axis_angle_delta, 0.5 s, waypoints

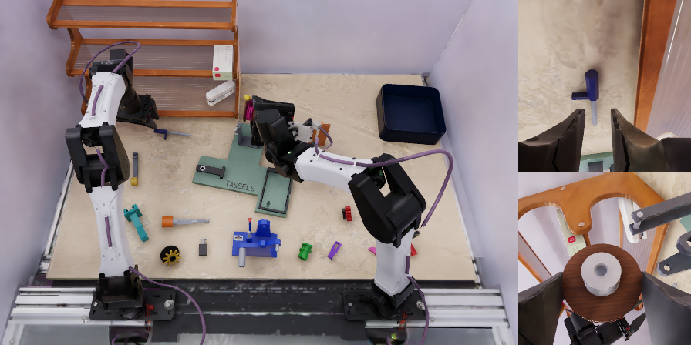R 474 8 168, 93 7 -37, -37 8 -92, 70. L 518 321 59, 16 0 -99, 98 -11 16, 26. Camera -154 12 966, 48 -1 -88, 0 -100 1

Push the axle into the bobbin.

right gripper: 2.9
left position: 0.2 0.2 -3.5; rotation: -0.12 0.75 -0.65 0.8; gripper: 2.5
